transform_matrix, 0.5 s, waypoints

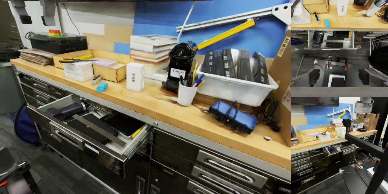R 368 9 638, 1 -2 -100, 4 -100 2, 78. Camera 195 -383 647, 76 45 -46, 53 -84 6
matrix: 0.999 0.044 0.012 0.368 0.044 -0.999 -0.016 0.009 0.011 0.017 -1.000 0.638; gripper: 0.078

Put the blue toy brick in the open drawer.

matrix: 0.967 0.256 0.006 0.524 0.256 -0.967 -0.003 0.075 0.005 0.004 -1.000 0.533
